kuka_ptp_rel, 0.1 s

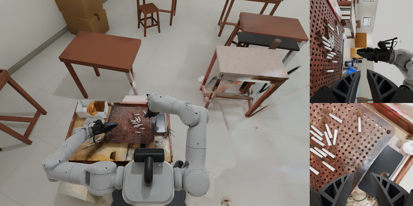R joints 29 -86 -53 -80 154 45 -15, 476 -12 161, 14 8 -99, 54 -84 1, 30. L joints 59 -17 -24 -74 -117 49 -63, 400 252 180, 37 -93 0, 2 1 100, 21. Camera -129 -11 1255, 56 -1 -83, 1 -100 2

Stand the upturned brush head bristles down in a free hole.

END
